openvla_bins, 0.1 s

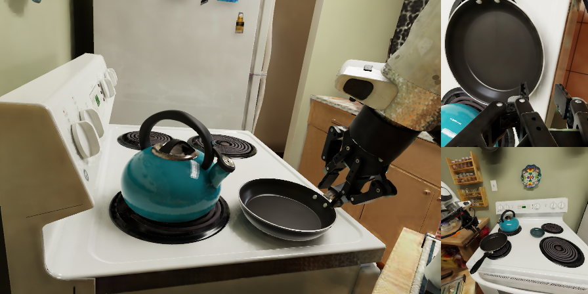R 183 74 485, -25 72 65, 26 70 -67, 35. Camera 370, 13 -94 -33

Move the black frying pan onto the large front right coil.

130 131 128 130 126 128 102
